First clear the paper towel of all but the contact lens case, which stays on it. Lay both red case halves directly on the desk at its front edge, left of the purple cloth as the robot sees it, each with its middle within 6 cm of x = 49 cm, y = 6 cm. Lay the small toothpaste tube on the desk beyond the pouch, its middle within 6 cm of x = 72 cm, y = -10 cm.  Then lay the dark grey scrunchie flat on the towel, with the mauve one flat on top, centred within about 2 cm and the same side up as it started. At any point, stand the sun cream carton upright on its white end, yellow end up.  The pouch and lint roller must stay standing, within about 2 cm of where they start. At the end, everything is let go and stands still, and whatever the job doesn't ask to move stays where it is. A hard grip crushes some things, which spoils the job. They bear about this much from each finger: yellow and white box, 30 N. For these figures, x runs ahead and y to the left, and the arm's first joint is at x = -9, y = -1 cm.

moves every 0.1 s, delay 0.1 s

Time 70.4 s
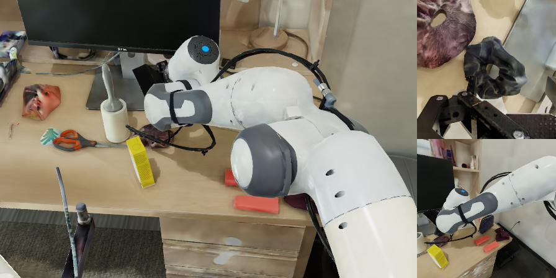C545 R466713508467580550456441568080e533628375

R497504509
R497503508
R498503507
R497502507
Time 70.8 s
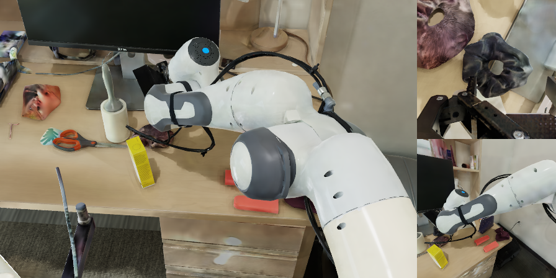C545 R466714509467580550456440567080e533630375

R498501507
R499499507
R500497505
R500496503
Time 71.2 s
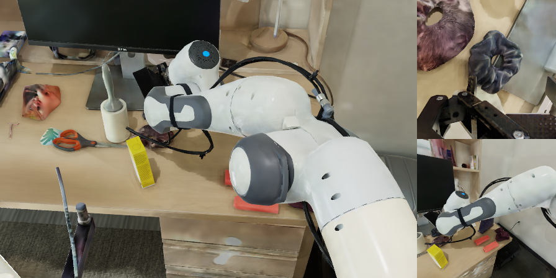C545 R465715510466579551456439565080e532633375

R500497501
R500498499
R500500498
R500501497
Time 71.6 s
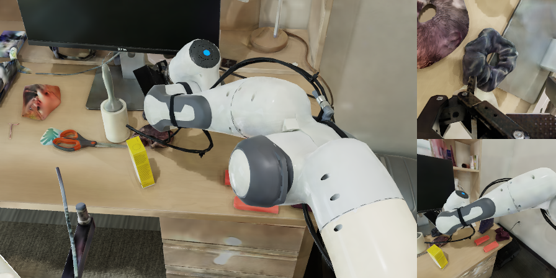C545 R465714511466578552456438565080e532634375

R501501498
hold
hold
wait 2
R501500500503496497466
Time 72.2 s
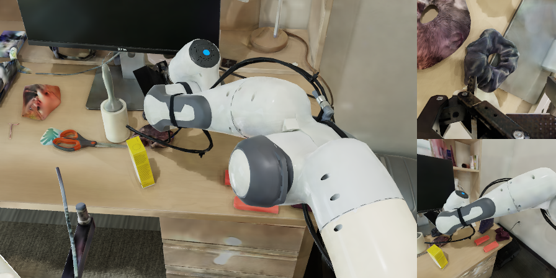C545 R465714511466579551456438565080e532634375

R502501501506491493466
R503502502511484488470
R504503504515479484479
R504503505518475481489
